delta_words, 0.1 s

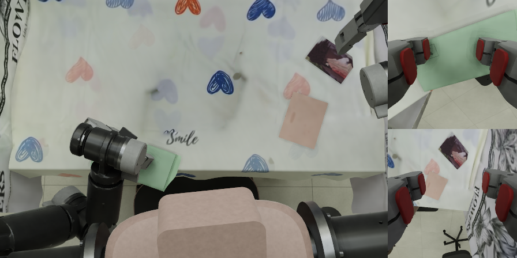R 392 904 380, 2 100 0, 99 -2 12, 106. L -166 1152 172, 7 99 11, 77 1 -64, 90. Camera 1173, 0 98 19, 100 0 0

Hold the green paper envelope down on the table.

R right 0 L right 1 tipaway 0 close 1
